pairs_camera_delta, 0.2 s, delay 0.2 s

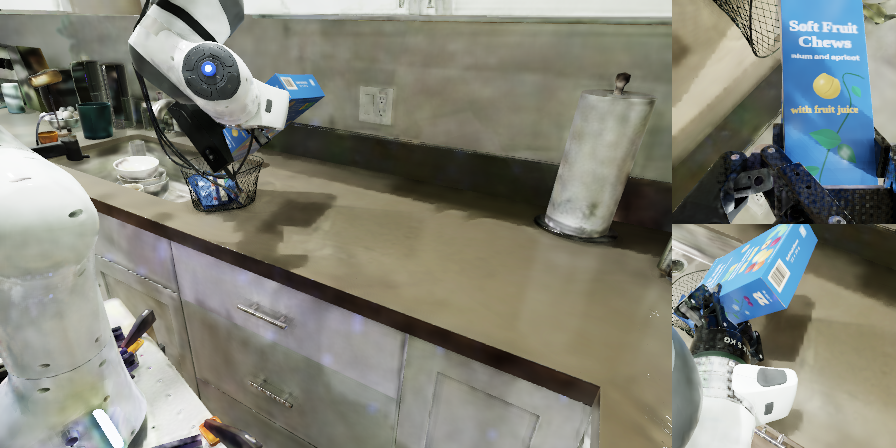R -178 -215 848, -6 -7 100, -57 -81 -10, 57. Camera 431, 2 -89 -45

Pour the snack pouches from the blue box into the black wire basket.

position x=+37 y=+30 z=-5 rotation rx=+8.8 ry=-25.2 rz=+20.2 grip=-1
